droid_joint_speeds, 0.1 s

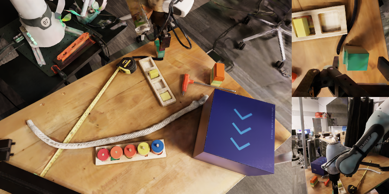R joints -24 14 48 -133 -16 141 -21, 471 220 64, -1 0 -100, -83 55 1, 63. Camera 765 -190 602, -30 34 -89, 75 66 0

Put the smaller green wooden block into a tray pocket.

[0.00, -0.01, 0.00, -0.03, 0.00, 0.02, 0.00, 0.28]
